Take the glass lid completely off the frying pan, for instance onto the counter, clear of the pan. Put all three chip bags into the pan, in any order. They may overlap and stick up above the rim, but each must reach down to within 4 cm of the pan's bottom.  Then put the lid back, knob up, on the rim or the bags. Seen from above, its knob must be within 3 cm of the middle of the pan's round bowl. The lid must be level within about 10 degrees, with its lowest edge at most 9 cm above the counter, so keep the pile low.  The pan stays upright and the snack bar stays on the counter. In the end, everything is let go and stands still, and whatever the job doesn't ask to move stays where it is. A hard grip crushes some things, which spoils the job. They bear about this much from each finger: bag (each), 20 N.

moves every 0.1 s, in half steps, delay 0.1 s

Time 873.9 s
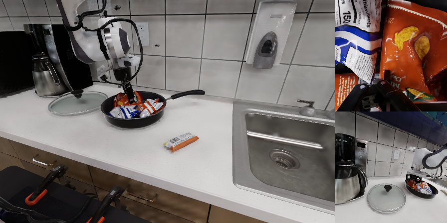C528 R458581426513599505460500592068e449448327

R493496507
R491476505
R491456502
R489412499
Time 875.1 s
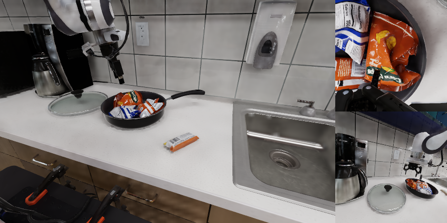C528 R445558430512599508452499587088e441439319

R403504506488466508500
R400504511490464509500
R407502516491466508500
R405502520491466508500
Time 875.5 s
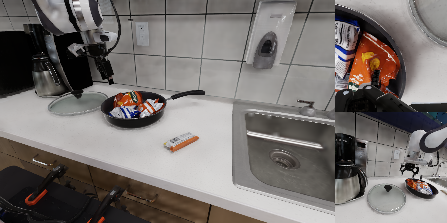C528 R431559431509599507438500579088e439440321

R407500521490464506500
R409500522490466506500
R408500523490464506500
R409502524491464505500
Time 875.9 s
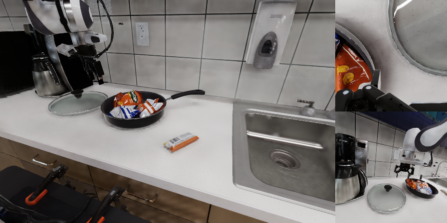C528 R417561434506600505427501568088e438443326

R412502525491464505500
R412502525491464505500
R413500526491464505500
R439498519493474504500
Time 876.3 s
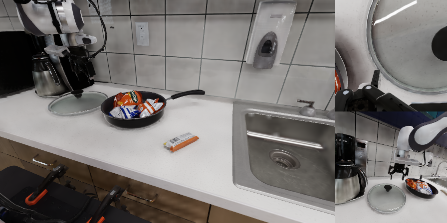C528 R404563436503600504417501556088e436447331

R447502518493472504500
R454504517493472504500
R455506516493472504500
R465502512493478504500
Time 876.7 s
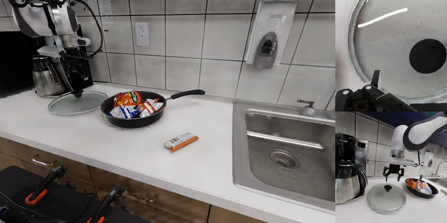C528 R395565439502600502411500545088e435451335

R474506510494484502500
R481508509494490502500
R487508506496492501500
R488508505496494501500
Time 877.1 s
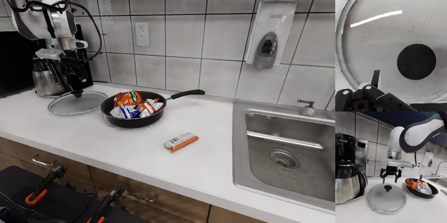C528 R391567440500600501408500540088e434454338

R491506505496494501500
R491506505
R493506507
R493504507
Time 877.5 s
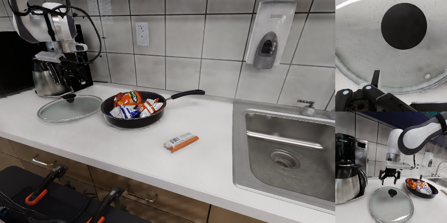C528 R389570440500600500408500539088e434456340

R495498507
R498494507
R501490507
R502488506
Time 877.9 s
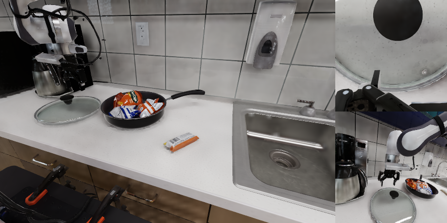C528 R388572440499600500408500538088e434457341

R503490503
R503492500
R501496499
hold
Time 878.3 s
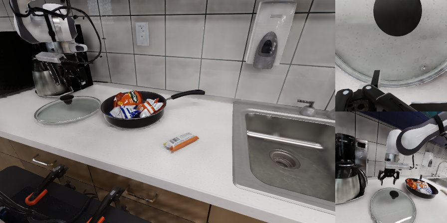C528 R389571441500600500408500538088e434457341

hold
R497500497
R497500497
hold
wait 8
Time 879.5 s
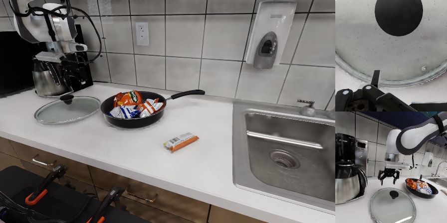C528 R389570441500600499407500537088e434457341

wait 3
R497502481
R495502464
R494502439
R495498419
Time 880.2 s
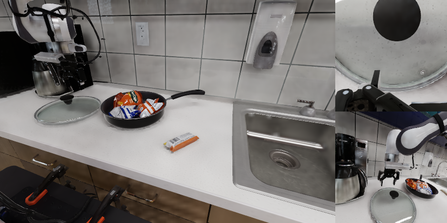C528 R387571439499600498407500537088e434457340

R499494412
R502490409506504498500
R507488424507504496500
R511486437506506495500
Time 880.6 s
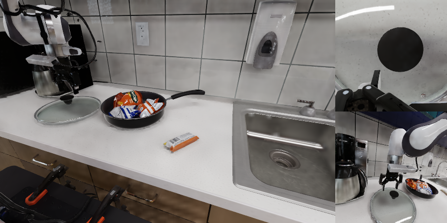C528 R384573429498600497406499535088e435453337

R512500457506506495500
R511512474506506498500
R509526486506506498500
R510536494506506498500
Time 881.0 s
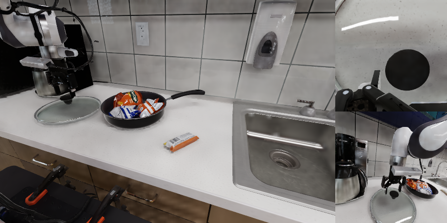C528 R384574423499600497406500535088e435449334

R511536501507504496500
R507532505507504496500
R504522507507504496500
R501514507507502496500
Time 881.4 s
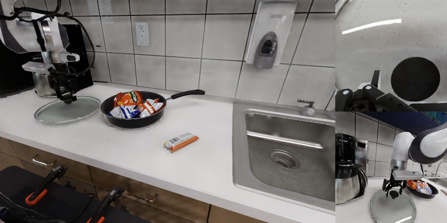C528 R386578421498600496407500536088e435450335

R502506509507502496500
R502504509507502496500
R504502510507502496500
R504502510507502496500
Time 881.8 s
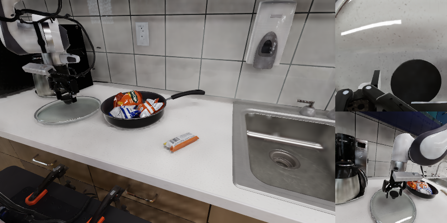C528 R385579421498600496407500536088e435451335

R504502507507502496460
R503502503506502498460
R501500499503502497460
R503498497501502499460
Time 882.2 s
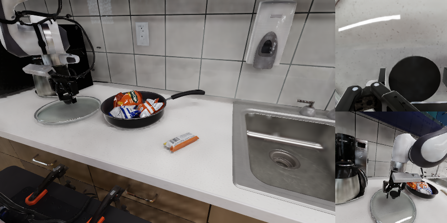C528 R385580423499600499407500537070e435451335

R503476497501500499460
R501456499500500500460
R501412499500500500460
R501370499500500500460
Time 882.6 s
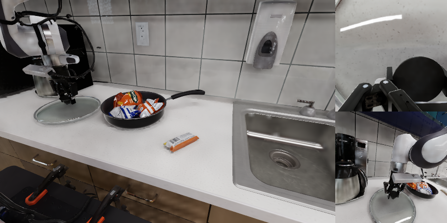C528 R386579423500600500407500538058e434450334

R503336495
R507360493
R509356492
R525374489
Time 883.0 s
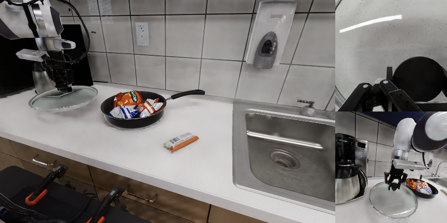C528 R385564423500600501408500539058e433444328

R542382487
R566406487
R582428484
R592452477
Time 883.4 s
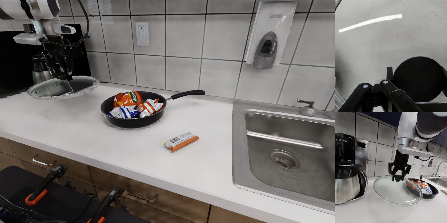C528 R391551423501600501408500539058e433438321

R596466473497494503490
R587470474499494501490
R585470478
R582468481503494503490
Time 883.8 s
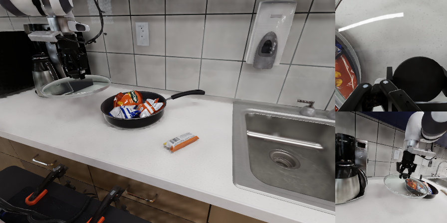C528 R406550420501600499408502540058e435435315

R577466485503494503490
R582466484503494503490
R586466485503494503490
R580468488503494503490
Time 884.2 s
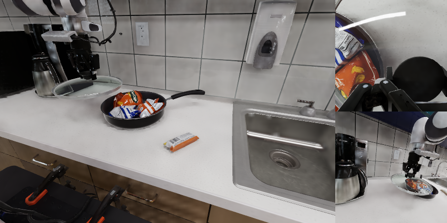C528 R419550418501600498408502539058e436434311

R583468488504496502490
R586470488504496502490
R581470489504494502490
R584468489504494502490
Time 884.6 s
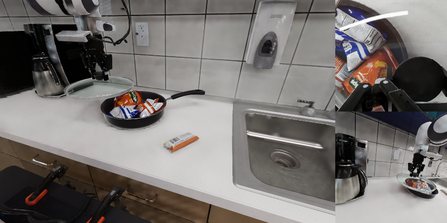C528 R433550415501600498408502540058e437432308

R586468491504494502490
R581468492504494502490
R581470492504494502490
R574470493504494504490
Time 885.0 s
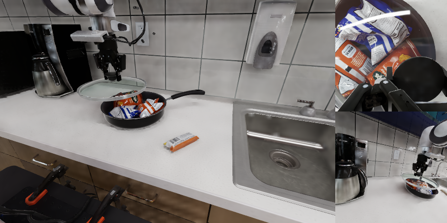C528 R446550413501600498408502540058e439432306

R565470495504494504490
R554470498504494504490
R534468502504494502490
R527468506504494502490
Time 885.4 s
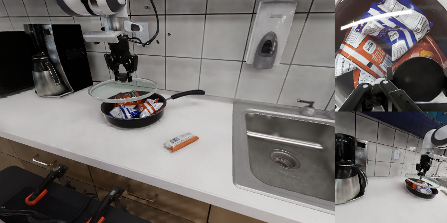C528 R457550411501600498408502540058e441432305

R521468508504494502490
R522468507504494502490
R524468508504494502490
R524466508504494502490
